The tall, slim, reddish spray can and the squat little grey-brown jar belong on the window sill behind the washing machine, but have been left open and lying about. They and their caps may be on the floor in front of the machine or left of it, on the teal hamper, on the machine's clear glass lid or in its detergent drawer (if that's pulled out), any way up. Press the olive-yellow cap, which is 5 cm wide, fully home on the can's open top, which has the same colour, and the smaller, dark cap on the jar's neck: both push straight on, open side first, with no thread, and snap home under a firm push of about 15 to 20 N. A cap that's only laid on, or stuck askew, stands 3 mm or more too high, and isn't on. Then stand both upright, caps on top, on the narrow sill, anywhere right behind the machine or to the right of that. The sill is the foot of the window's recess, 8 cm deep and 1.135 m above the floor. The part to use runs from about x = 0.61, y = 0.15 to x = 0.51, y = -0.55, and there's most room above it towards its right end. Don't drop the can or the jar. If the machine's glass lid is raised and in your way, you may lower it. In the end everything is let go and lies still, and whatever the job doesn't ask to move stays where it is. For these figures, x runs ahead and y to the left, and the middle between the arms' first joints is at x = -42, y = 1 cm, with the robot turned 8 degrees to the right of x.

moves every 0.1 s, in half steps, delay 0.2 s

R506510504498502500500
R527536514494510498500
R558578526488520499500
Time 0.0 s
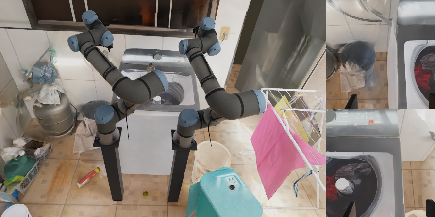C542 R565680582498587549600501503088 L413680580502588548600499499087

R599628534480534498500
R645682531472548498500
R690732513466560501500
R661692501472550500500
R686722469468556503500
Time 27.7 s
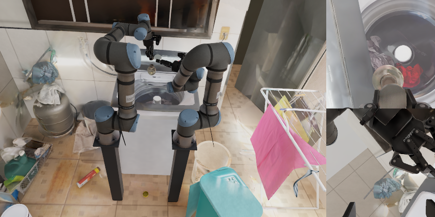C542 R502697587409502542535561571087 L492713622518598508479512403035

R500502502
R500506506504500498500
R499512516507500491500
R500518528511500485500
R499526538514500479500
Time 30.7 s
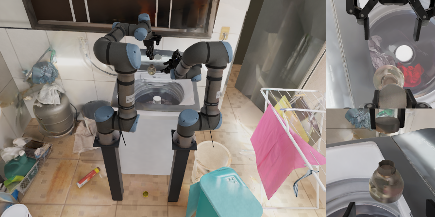C542 R511732619416547528526488596087 L492713622518598509479513403035

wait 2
R490504505
R481510508
R471518508
R463522511
R459526511498500498500
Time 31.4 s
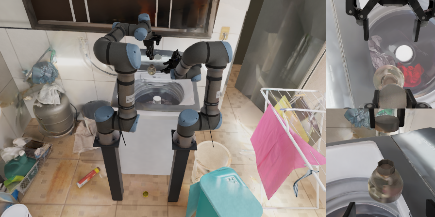C542 R510732620416547529526487596087 L492713622518598509479513403035

R459526511
R457528511
R465522509
R465522509
R467520509
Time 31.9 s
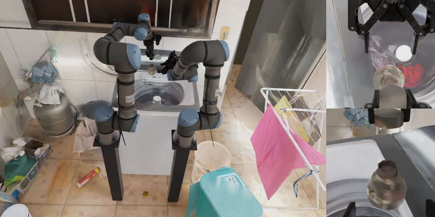C542 R504736621417548529526487596087 L492713622518598509479513403035

R467520511
R467520511
R469518508
R473516508
R474514506
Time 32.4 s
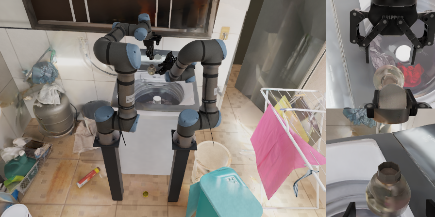C542 R500739623417548529526487596087 L492713622518598509479513403035

R476514506
R478514506
R478512506
R480512506
R482510503
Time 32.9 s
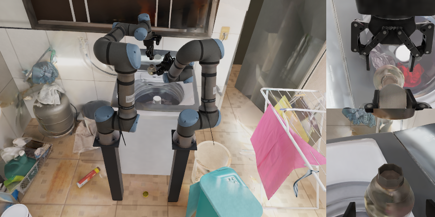C542 R496741624417548529526487596087 L492713622518598509479513403035

R484510503
R486508503
R486508503
R488506503
R488506503
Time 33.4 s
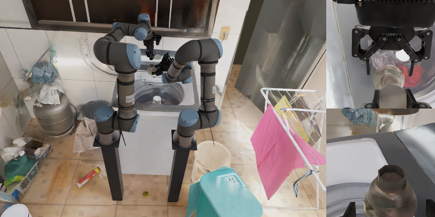C542 R494742625417548529526487596087 L492713622518598509479513403035

R490506501
R490506501
R490506501
R492506501
R492504501
